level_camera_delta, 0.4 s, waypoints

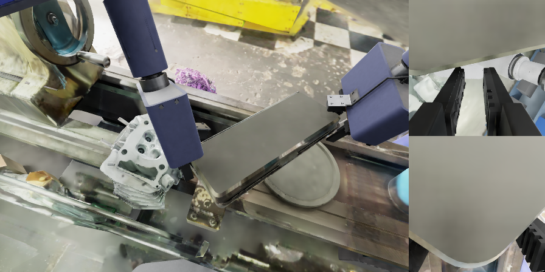R 295 329 225, -7 100 2, 23 -1 97, 47. L -11 319 117, 28 83 -48, 33 -56 -76, 13. Base. Head -6 60. Camera 491, 6 86 50, 100 -7 0

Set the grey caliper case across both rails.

R500500500500499500498 L500500500500499500499 B512516520 E501500
